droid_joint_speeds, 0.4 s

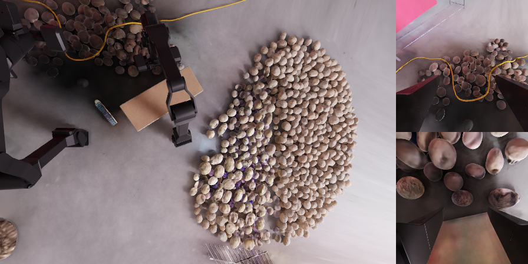R joints 18 111 89 -70 0 0, 337 -118 84, -4 -1 -100, 32 -95 0, 67. L joints -1 71 74 -45 0 0, 353 225 279, 75 -1 -66, -1 -100 0, 86. Camera 70 -123 861, -4 -23 -97, 1 -97 23

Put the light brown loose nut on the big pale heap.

[0.03, 0.13, -0.43, 0.57, 0.00, 0.03, 0.23, 0.00, 0.00, 0.00, 0.00, 0.00, 0.00, 0.00]
